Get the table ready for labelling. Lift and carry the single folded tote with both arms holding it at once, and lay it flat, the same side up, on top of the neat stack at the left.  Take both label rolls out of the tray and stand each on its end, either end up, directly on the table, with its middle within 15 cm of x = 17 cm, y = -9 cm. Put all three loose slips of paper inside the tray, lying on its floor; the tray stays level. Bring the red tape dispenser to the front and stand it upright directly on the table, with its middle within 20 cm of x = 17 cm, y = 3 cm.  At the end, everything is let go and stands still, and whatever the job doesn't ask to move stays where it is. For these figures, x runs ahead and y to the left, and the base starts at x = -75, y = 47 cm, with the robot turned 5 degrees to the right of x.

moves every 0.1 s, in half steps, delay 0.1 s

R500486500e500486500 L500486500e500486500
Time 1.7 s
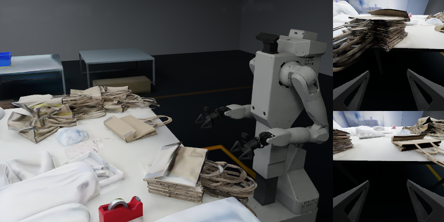C521 R559729784412533465464502593089e710721835 L601730671412534466464499593089e748721733 E500533

R504478501e502470501 L502478501e501470503
R504466501e504458501 L502466501e501458503
R502460501e502454501 L502458501e502454501
R501458503e502454501 L502458501e502452501
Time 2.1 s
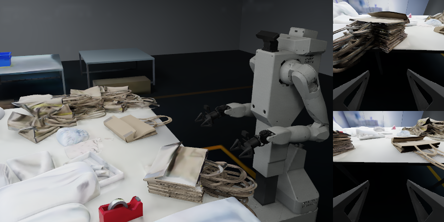C521 R559724784412533465464502593089e710717835 L601725671412534466464499593089e748717733 E500533

R502458501e502452501 L502458501e502452501
R502458501e502452501 L502458501e499452502
R502458501e502452501 L502458501e499452502
R502458501e500454500 L502458501e499454502
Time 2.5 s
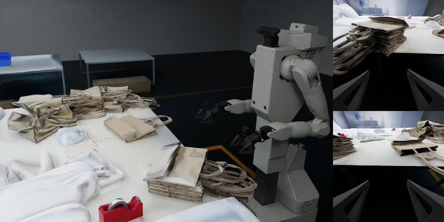C521 R559718784412533465464502593089e710711835 L601719671412534467464499593089e748711733 E500533

R502456501e500454500 L500458500e500454500
R500456500e500452500 L500458500e500452500
R500456500e500452500 L502456501e500452500
R502456501e502452501 L502458501e502452501
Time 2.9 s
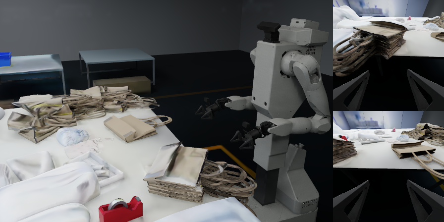C521 R559711784412533465464502593089e710704835 L601712671412534467464499593089e748704733 E500533

R502458501e502452501 L502458501e499454502
R502458501e502452501 L502458501e499452502
R502456501e500452500 L502458501e500452500
R502456501e502452501 L500458500e500454500
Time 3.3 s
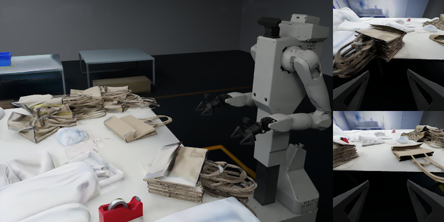C521 R559704784412533465464502593089e710697835 L601705671412534467464499593089e748697733 E500533

R502458501e500454500 L500458500e500454500
R500458500e500454500 L502458501e501452503
R499458502e500452500 L502458501e501452503
R500454500e500452500 L502458501e501452503
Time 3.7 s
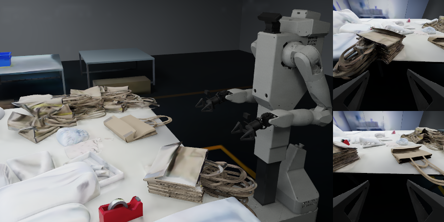C521 R559696784412533465464502593089e710689835 L601697671412534467464499593089e748689733 E500533

R502454501e502452501 L502458501e500452500
R502456501e502454501 L502458501e502454501
R500456500e500454500 L500456500e500454500
R500456500e500454500 L500456500e500454500
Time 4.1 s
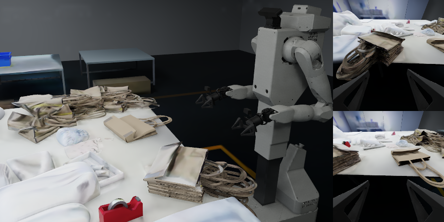C521 R559689784412533465464502593089e710682835 L601690671412534467464499593089e748682733 E500533

R500456500e500452500 L500456500e500452500
R502456501e502452501 L502458501e502452501
R502454501e502452501 L503456499e501452503
R500466500e500464500 L501466498e499464502
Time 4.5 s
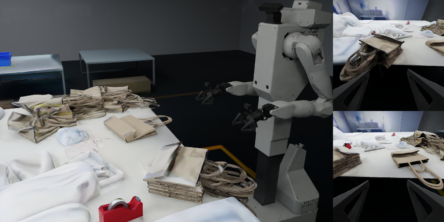C521 R559683784412533465464502593089e710676835 L601684671412534467464499593089e748676733 E500533

R500480500e500478500 L500480500e500478500
R502492501e500488500 L500494500e500488500
Re502492501 Le502492501
Re500492500 Le502492501
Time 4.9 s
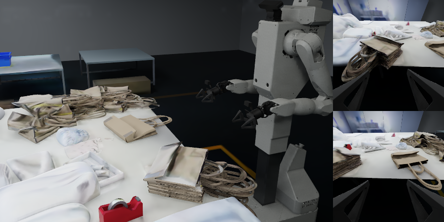C521 R559680784412533465464502593089e710673835 L601681671412533467464499593089e748673733 E500533

Re500494500 Le502492501
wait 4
L500496500
hold
L500496500
L500496500
hold
hold
hold
L500496500
hold
R498500510496498494500 L497496503507502498500
R498502523494496487500 L493496508515504495500
R496508554487492473500 L482492519530510490500
R495510573480486462500 L474484524539514487500e454516474
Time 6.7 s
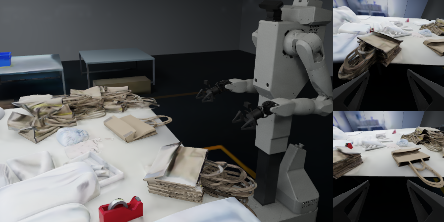C521 R559682788418541460461512591089e707673838 L601683673413543474467491594089e745675732 E500533

R491512591480486458492 L466476528546514487492e441520469
R490512588480484458492 L464478527546516487492
R491516584478484457491e434490593 L465480525546516486492
R490518588479486455500e428464642 L464480527546514486500
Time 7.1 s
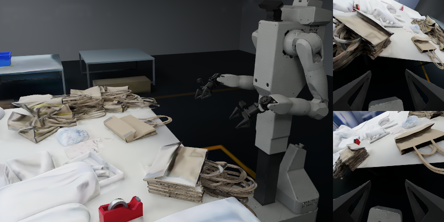C521 R559685806437555445460538583079e699673850 L595680677416554496472463589080e737678724 E500533

R492518593477484453494e417420710 L467490535553520480494e502484261
R493522607474480445500e401378747 L472496534560524472500e489472249
R496526627471476435494e383334772 L467494541570528467494e470460244
R495532652467474423500e355292789 L462486543578530466500e449452247
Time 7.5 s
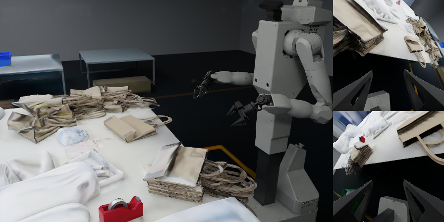C521 R558687813451557435461553576071e690667869 L591679682419557513476447581072e734678705 E500533

R489528674462472415494e322248796 L460488549585534462494e435446263
R486526694456470404500e284206794 L461488547591534458500e424442280
R484524710450468395494e244174781 L460484543591534458494e414438294
R478520729448468386500e204144757 L458480542594534457500e409432307
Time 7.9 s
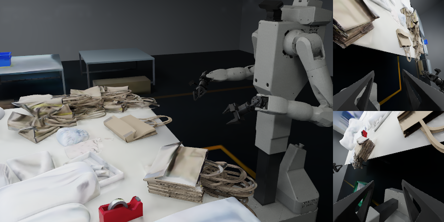C521 R559692821466559427464564568064e683656886 L586679690428557540479427565065e729675685 E500533

R474512730451472389500e191140729 L463480531582530461500e420430324
R463502734454476392500e190148698 L468478516569524466500e430428342
R455490729460482403500e211172672 L477480498548516476500e448440379
R449480722467490412500e233196648 L483484483527508485500e467456419
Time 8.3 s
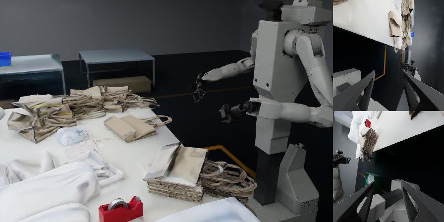C521 R563697823484556419468575558061e673646898 L583678697441548565476413543062e721670670 E500533

R443472716474496423500e259220626 L489490474505500493500e485474460
R438466706478500434500e285244604 L494494487
R436462690484504442500e309272585 L499494504
R436458673488506453500e335300567 L500498504
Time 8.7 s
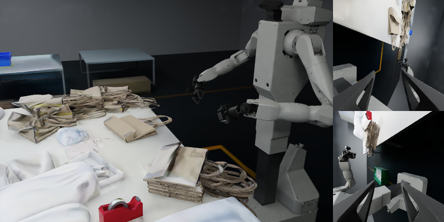C521 R564699830499551414479584550061e661632908 L580676693445547569472412538062e718665660 E500533

R437458654493506463500e360328551 L500496500
R442460630496508471500e387356538 L500496500
R449464605499506480500e413386527 L499496502
R460470577501506487500e438418517 L499496502
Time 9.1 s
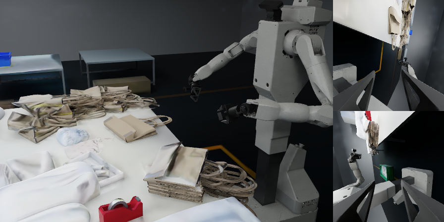C521 R560697843506547412492588546061e649618914 L580677694445547569472412538062e718665660 E500533

R471480547502504494500e465450508 L500496500
R488490519 L500496500
L502496501
R506504500 L499496502
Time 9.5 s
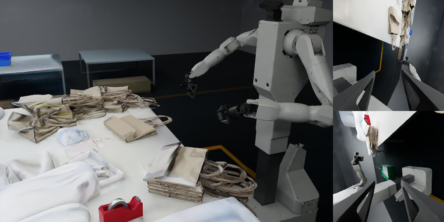C521 R555694851506547412496588547061e641609916 L580677694445547569472412538062e718665660 E500533

R504502500 L499496502
L500496500
L501496498
hold
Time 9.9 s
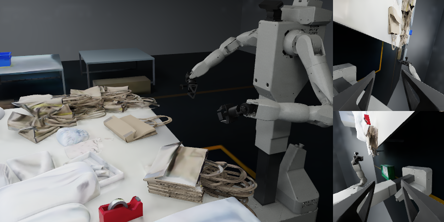C521 R556694851506547412496588547061e642609916 L580677694445547569472412538062e718665660 E500535

hold
E501594
E501594
E501552
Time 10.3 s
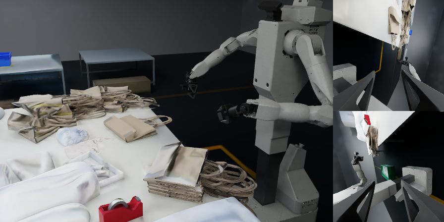C521 R556694851506547412496588547061e642609916 L580677694445547569472412538062e718665660 E500543

E501508
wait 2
B503496502
B506492504
R498496499 B510489505
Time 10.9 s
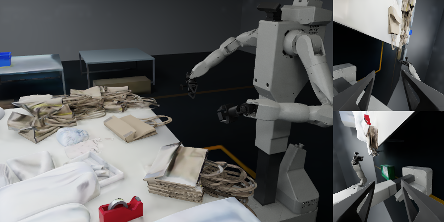C521 R556694851506547412496588547061e641609916 L580677694445547569472412538062e717665661 E500552

R498494499 B512486505
R497494501 B513485506
R500496500 B513485506
R498496499 L498496499 B513485505
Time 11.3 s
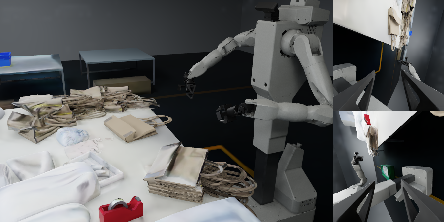C521 R551695851507547412496588547061e636609917 L577677695444547568471412537062e715665663 E500552

R498496499 L498496499 B514485505
R498494499 B514485505
R499496502 B514485505
B514485505
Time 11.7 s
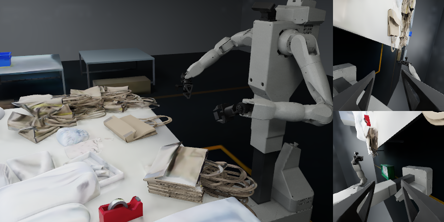C521 R546695852508547412496588547061e630609919 L574677696443547568471412537062e712665666 E500552

R498496499 B513485505
R500496500 B513485506
B513485506
B513485506
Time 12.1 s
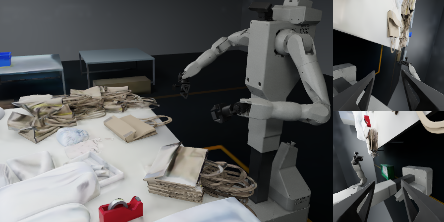C521 R541695853509547412495588547061e624609920 L571677697443547567470412537062e709665668 E500552

B513485505
B513485505
B513485505
B514485505
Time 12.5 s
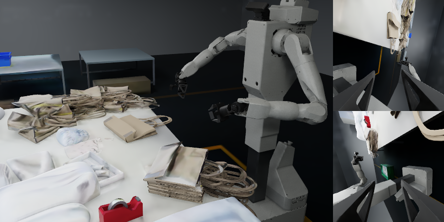C521 R535695853510547412495588547061e618609922 L567677698442547566470412536062e705665671 E500552

B514485505
B514485506
B513485506
B513485506
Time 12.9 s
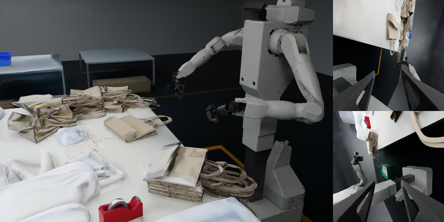C521 R530695854511547412494588547061e612609923 L564677699441547566469412536062e702665673 E500552

B513485505
B513486505
B513485505
B513485505
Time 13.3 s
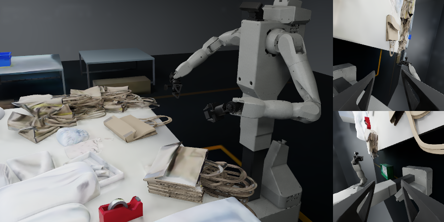C521 R525695854512547413493588547061e605609925 L560677699440547565469412536062e699665675 E500552

B513485505
B514485505
B514485505
B514485506
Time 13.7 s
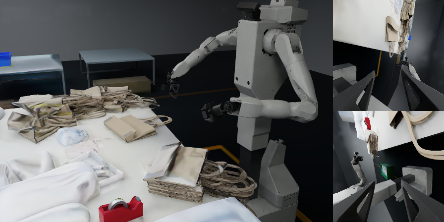C521 R519695855513547413493588546061e599609926 L556677700440547564469412535062e696665678 E500552

B513485506
B513485505
B513485505
B513485505
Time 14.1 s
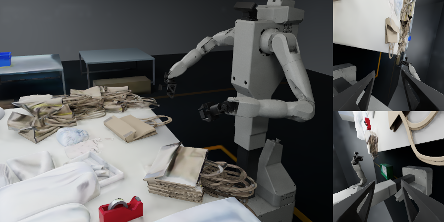C521 R514695855514547413492588546061e593609927 L553677701439547564468412535062e692665680 E500552

B513485505
R500496500 B513485506
B513485506
B514485505
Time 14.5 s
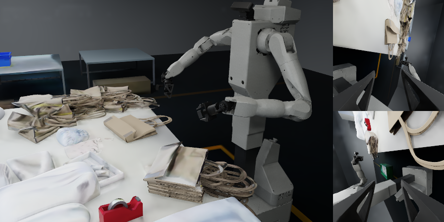C521 R509695855515547413492588546061e587609928 L549677702438547563468412534062e689665682 E500552

B514485505
B514485505
B513485505
B513485505
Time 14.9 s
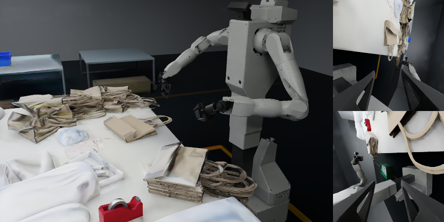C521 R504695855516547413491588546061e582609929 L546677702438547562468412534062e686665684 E500552

B513485505
R498496499 B513485506
R498496499 B513485506
B513485506
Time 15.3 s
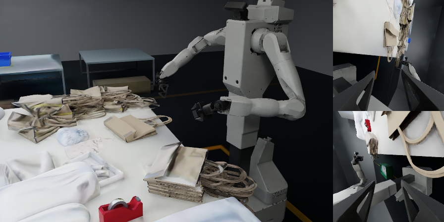C521 R498695856517547413491588546061e575609931 L542677703437547561467412534062e682665687 E500552

B513485506
B513485505
B514485505
B514485505
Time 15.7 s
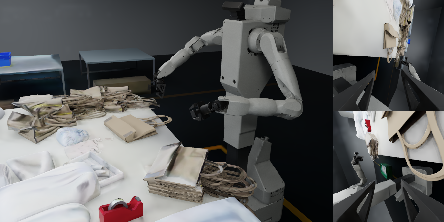C521 R493695856518547414490588546061e569609931 L538677703436547561467412533062e679665689 E500552

B514485505
L500496500 B513485505
B513485505
B513485505
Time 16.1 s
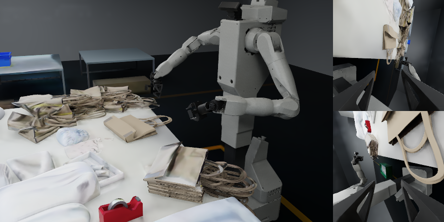C521 R487695856519547414490588546061e563609932 L534677704435547560466412533062e675665691 E500552

B513485505
B513485506
B513485506
B513485506
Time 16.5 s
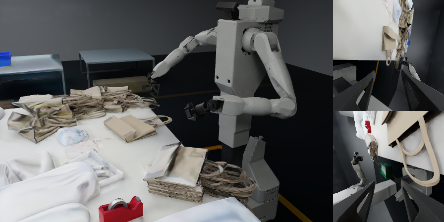C521 R482695856520547414489588546061e556609933 L531677705435547559466412533062e672665693 E500552

B513485505
B513485505
B513485505
B513485505
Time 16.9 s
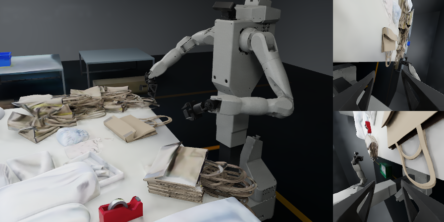C521 R477695855521547414489588546061e551609934 L528677705434547559466412532062e669665695 E500552

B514485505
B514485505
B514485506
B513485506
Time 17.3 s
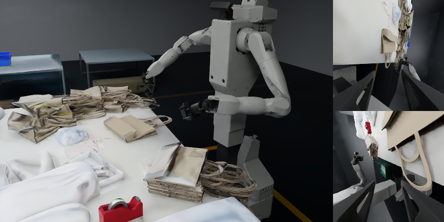C521 R471695855522547414488588546061e544609934 L524677705433547558465412532062e665665697 E500552

B513485505
B513485505
B513485505
B513485505
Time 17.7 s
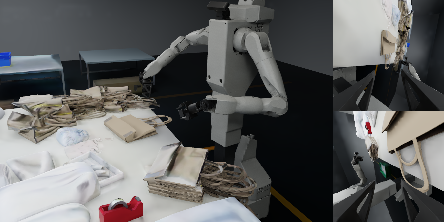C521 R466695855523547415488588545061e538609935 L520677706433547557465412531062e661665699 E500552

B513485506
B513485506
B513485506
B513485505
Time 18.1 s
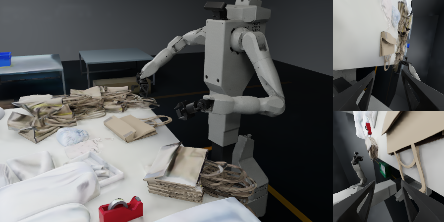C521 R461695855524547415487588545061e532609935 L516677706432547556465412531062e658665701 E500552

B513485505
B513485505
B513485505
B513484505
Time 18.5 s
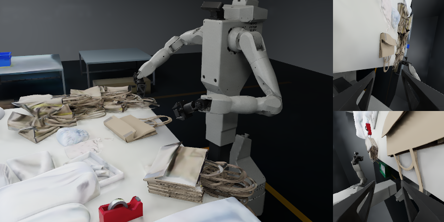C521 R456695854525547415487588545061e525609936 L513677706432547556464412531062e654665703 E500552

B513484505
B513484506
B514485506
B514485505
